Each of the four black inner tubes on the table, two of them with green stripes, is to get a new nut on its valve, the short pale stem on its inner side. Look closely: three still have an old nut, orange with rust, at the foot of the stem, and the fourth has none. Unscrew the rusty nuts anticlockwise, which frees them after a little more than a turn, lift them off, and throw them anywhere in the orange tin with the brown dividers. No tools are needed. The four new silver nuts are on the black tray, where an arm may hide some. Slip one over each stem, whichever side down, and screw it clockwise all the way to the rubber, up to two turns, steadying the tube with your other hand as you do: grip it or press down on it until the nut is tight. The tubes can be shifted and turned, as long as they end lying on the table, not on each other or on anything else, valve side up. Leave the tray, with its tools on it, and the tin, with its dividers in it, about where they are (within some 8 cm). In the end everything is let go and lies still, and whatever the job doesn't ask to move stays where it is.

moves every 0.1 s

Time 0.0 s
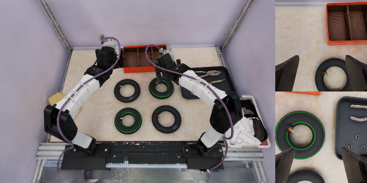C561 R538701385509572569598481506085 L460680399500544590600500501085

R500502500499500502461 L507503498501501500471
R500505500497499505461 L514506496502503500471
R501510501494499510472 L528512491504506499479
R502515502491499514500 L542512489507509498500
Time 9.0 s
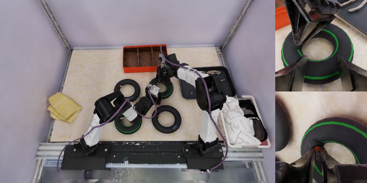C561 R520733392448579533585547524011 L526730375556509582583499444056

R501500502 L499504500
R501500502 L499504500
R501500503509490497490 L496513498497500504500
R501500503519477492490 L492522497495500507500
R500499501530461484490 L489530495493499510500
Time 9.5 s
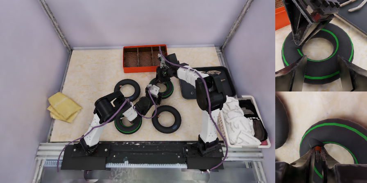C561 R520733392446578532583543536011 L526730375556509582583499444056

R501498501538451478490 L486539494491499513500
R501499500545444474490 L483548492489499515500
R501499499548441472490 L480556491487499518500
R502500498544446474490 L476565489485499521500
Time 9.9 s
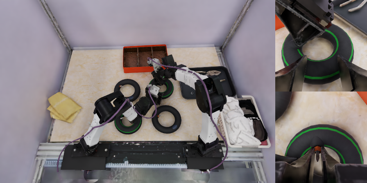C561 R519732391445577532557506582011 L526730375556509582583499444056

R502501499539452476490 L473574487483499524500
R503501500527468484490 L473573488483499524500
R504501501518481490490 L474571487483499523500
R504501502511491495528 L474571487483499523500
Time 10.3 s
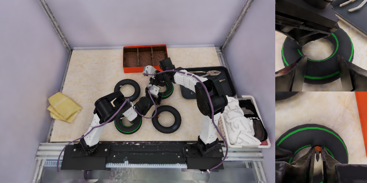C561 R519732390445577532526480594012 L526730375556509582583499444056

R504501502507496497528 L475571486483499523500
R504501502505499498525 L475571487483499523500
R501498501504499500500 L475571487483499523500
R500498500503500501500 L474571487483499523500
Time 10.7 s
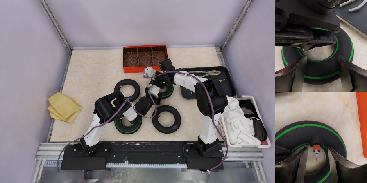C561 R520734391448578533522475594038 L526730375556509582583499444056

R499495501 L474571487483499523500
R498492502 L474571487483499523500
R496492503494511507500 L474571487483499523500
R495492503487521511500 L475572487483499523500
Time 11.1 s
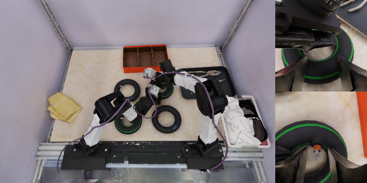C561 R520734391447578534523475594038 L526730375556509582583499444056

R496492505475536518500 L475572487483499523500
R497492507466548524500 L475571487483499523500
R499494508459556528500 L475571487483499523500
R502504504453560530500 L474571487483499523500
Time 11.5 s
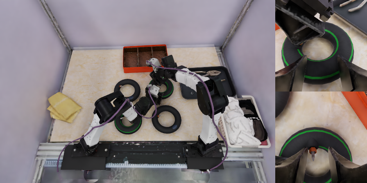C561 R520729394446575540563504577038 L526730375556509582583499444056

R502514497448560531500 L474571487483499523500
R499515494447560532500 L474571487483499523500
R497511495447561533500 L475571487483499523500
R497507497449562533500 L475571486483499523500
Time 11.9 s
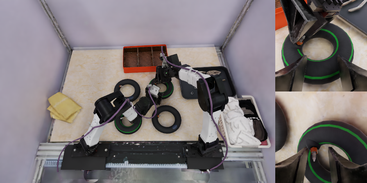C561 R522732394448576539585544529038 L526730375556509582583499444056

R497507497454555530500 L475572487483499523500
R497511495458548527500 L474571487483499523500
R497513494469533519500 L474571487483499523500
R496511495479520513500 L474571487483499523500
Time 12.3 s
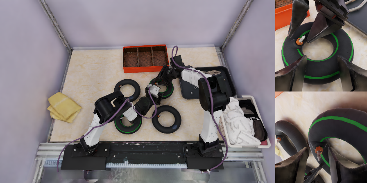C561 R522732393447576537570564468038 L526730375556509582583499444056

R497508498487511507500 L475572487483499523500
R498509498491506505500 L474571487483499523500
R499510497493503503500 L475571487483499523500
R499511497494502502500 L475571487483499523500
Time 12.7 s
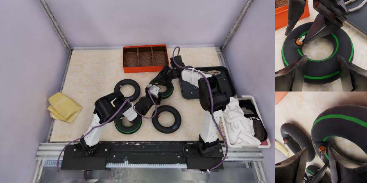C561 R521731393446576537565565461038 L526730375556509582583499444056

R500511497495501501500 L475572487483499523500
R501510497496501501500 L474571487483499523500
R501506498 L474571487483499523500
R501501499 L475571487483499523500
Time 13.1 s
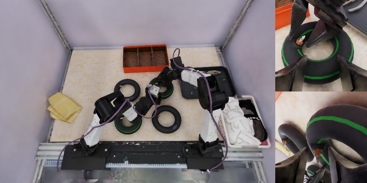C561 R521734393446577535563564457038 L526730375556509582583499444056

L475571487483499523500
L475571487483499523500
L474571487483499523500
L475571487483499523500
R498500498500494500500 L475571487483499523500
R496500496501490500500 L475571487483499523500
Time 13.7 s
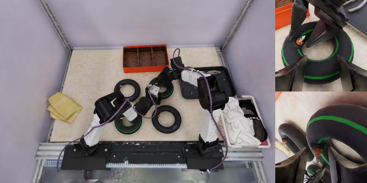C561 R521734392445577534563564457038 L526730375556509582583499444056

R495499496501489500500 L474571487483499523500
R496497498501490499500 L474571487483499523500
R497493501502493499463 L474571487483499523500
R498492503502495499463 L475571487483499523500
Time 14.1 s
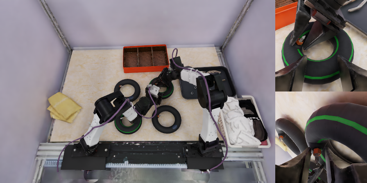C561 R520735391442576530566565462025 L526730375556509582582499443056

R500495501501497499475 L475571487483499523500
R501497501500497498477 L475571487483499523500
R501497501501498499477 L474571487483499523500
R501497501501498499477 L474572487483499523500
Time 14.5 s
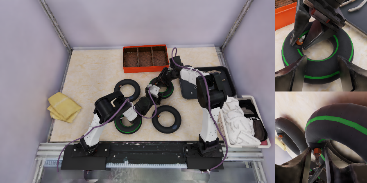C561 R520735391442577528567564462024 L526730375556509582582499443056

R500496501509489495490 L474571487483499523500
R500495501517479491490 L475572487483499523500
R499495501529464486490 L474571487483499523500
R499496502539453481490 L474572487483499523500
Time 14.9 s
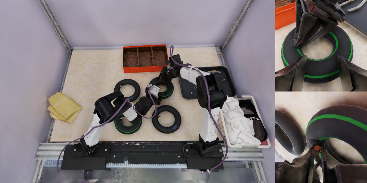C561 R521734391442577527577563486012 L526730375557509582582499443056

R498496503545446479489 L474571487483499523500
R498496502548443477489 L474571487483499523500
R498495501549442476489 L474571487483499523500
R500500500500500500490 L474571487483499523500
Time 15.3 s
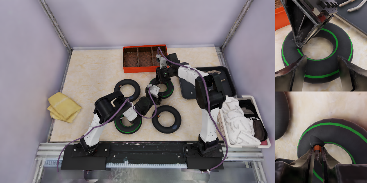C561 R520733391441577526577542549012 L526730375557508582582499443056

R500500500500500500490 L475571486483499523500
R500500501494508504490 L475571486483499523500
L475571486483499523500
L474571487483499523500
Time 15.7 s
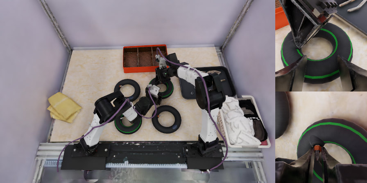C561 R520733391441577526577543547012 L526730375557509582582499443056

L474571487483499523500
R498499500508492497490 L474571487483499523500
R498498500517482492490 L474571487483499523500
R497497500525472488490 L474571487483499523500
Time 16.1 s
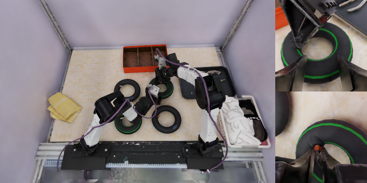C561 R520733391441576526574539555012 L526730375557509582582499443056

R499496501531467485490 L474571487483499523500
R499496499539459482490 L474571487483499523500
R498496498545451479490 L474571486483499523500
R498497497544452480490 L474571487483499523500
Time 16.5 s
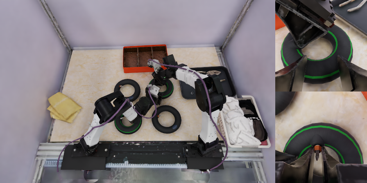C561 R520733390441576527548507587013 L526730375557509582582499443056

R498497497540455481490 L474571487483499523500
R499497497528469487490 L474572487483499523500
R499497498518481492490 L475571486483499523500
R499497498510491496527 L475571486483499523500
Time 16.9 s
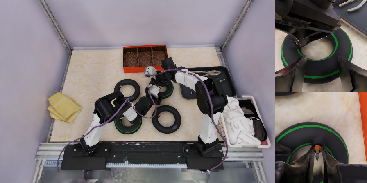C561 R520733390442577527518480596013 L526730375557509582582499443056

R499497498507496498527 L474571486483499523500
R499497498505499499524 L474571487483499523500
R498497498504500499500 L474571487483499523500
R498494498503500500500 L474571487483499523500
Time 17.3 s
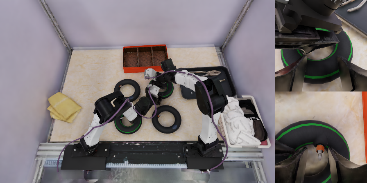C561 R520735389443577527515478596038 L526730375557509582582499443056

R497491501503501501500 L474572487483499523500
R499492502 L474571487483499523500
R497495502493511505500 L474571487483499523500
R495499501484521508500 L475571486483499523500
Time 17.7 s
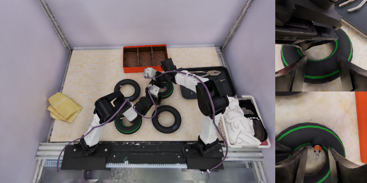C561 R519732390442576530518476595038 L526730375557509582582499443056

R496502502471536514500 L475571486483499523500
R497501505461547519500 L475571487483499523500
R499504507454555523500 L474571487483499523500
R503513503448559524500 L474571487483499523500
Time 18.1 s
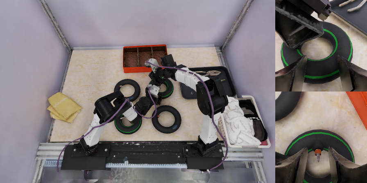C561 R517728392442574534556506583038 L526730375557509582582499443056

R506519499444561526500 L474572487483499523500
R504518497443561527500 L474571487483499523500
R501514497444561528500 L474571487483499523500
R500511498445561529500 L474571487483499523500
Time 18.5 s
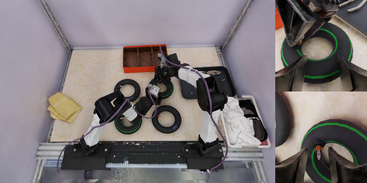C561 R520731392444576534583549528038 L526730375557509582582499443056

R499510498450555526500 L474571486483499523500
R499512497455549524500 L475571486483499523500
R498516496466533517500 L475571486483499523500
R498516496477520511500 L474571487483499523500
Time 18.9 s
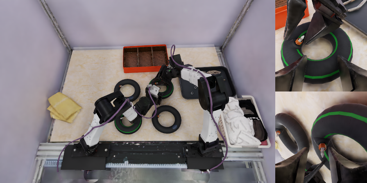C561 R520730392443576533571565474038 L526730375557509582582499443056

R498513499486511506500 L474571487483499523500
R500514499490506504500 L474571487483499523500
R501515499491504503500 L474571487483499523500
R501515499492502502500 L474571487483499523500
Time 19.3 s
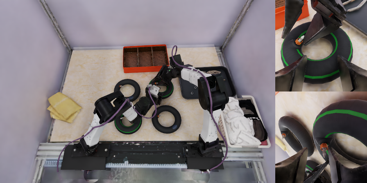C561 R520731392443576532567565465038 L526730375557509582582499443056

R501514498494501502500 L474571487483499523500
R501509499496501501500 L474571486483499523500
L475571486483499523500
R500498501 L475571486483499523500
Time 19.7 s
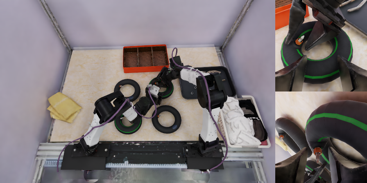C561 R520734391442576529566564461038 L526730375557509582582499443056

R500498501 L474571487483499523500
R500498501 L474571487483499523500
R500498501 L474571487483499523500
R500498501 L474571487483499523500
R500498501 L474571487483499523500
R500498501 L474571487483499523500
R500498501 L475571486483499523500
R500498501 L475571486483499523500
R500498501 L474571487483499523500
L474571487483499523500
R501498501 L474571487483499523500
R500498501 L475571486483499523500
L474571487483499523500
L474571487483499523500
L474571487483499523500
L474571487483499523500
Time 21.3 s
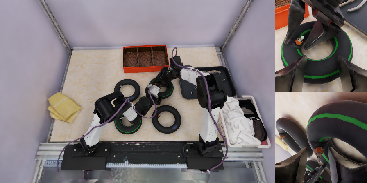C561 R520734391442576529566565461038 L526730375557509582582499443056

L474571487483499523500
L474572487483499523500
R501500500500499500462 L475571486483499523500
R501500500500500500462 L475571486483499523500
R501500500500500500475 L474571487483499523500
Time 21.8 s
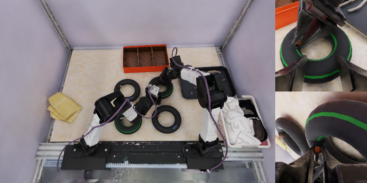C561 R520734391442576528566564462013 L526730375557508582582499443056

R499500501500500500488 L474571487483499523500
R499500501500500500488 L474571487483499523500
R499500501500500500488 L475571486483499523500
R499499501510488496490 L474571487483499523500
R499499501519475491490 L474571487483499523500
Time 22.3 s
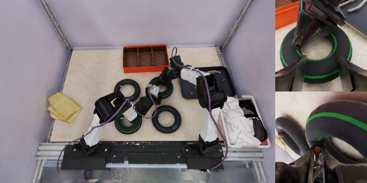C561 R520734391442576528568564466013 L526730375557508582582499443056

R499498500532460485490 L474571487483499523500
R499499501540449480490 L474571487483499523500
R499499501546443478490 L474572487483498523500
R499499501549439476490 L474571487483498523500
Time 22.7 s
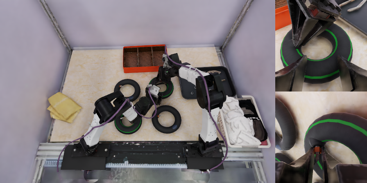C561 R520733391442576528581555520013 L526730375557508582582499443056

R500499500550438476490 L474572487483499523500
R501498498551438475490 L474571488483499523500
R501498497552438474490 L474571488483499523500
R501498496552438474490 L475571486483499523500
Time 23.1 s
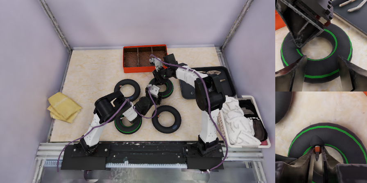C561 R519733391441576527564523574013 L526730375557508582582499443056

R501499495547444477490 L475571486483499523500
R502499495541451480490 L475571486483499523500
R502499496528467487490 L474571487483499523500
R502499496517480492490 L474571487483499523500
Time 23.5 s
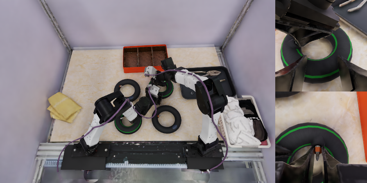C561 R519733391442576528519479596013 L526730375557508582582499443056

R502499497509490495527 L474571487483499523500
R502499497505494497526 L474571487483499523500
R502499497504497498524 L474571487483499523500
R502499496502498499500 L474571487483499523500
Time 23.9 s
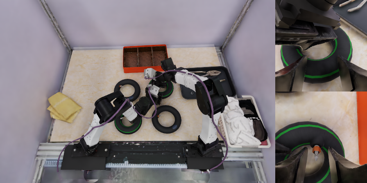C561 R520733391442576528511473596038 L526730375557508582582499443056

R501500495 L474571487483499523500
R500499496 L474571486483499523500
R500500498 L475571486483499523500
R496498499492510504500 L475571486483499523500
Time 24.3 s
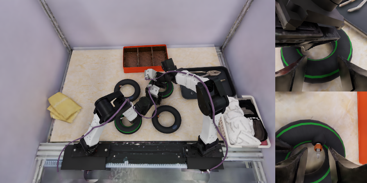C561 R520733390442576528511473596038 L526730375557508582582499443056

R494497499484520508500 L474571487483499523500
R494497501471536514500 L474571488483499523500
R495496505462548519500 L474571487483499523500
R498499507455556522500 L474571487483499523500
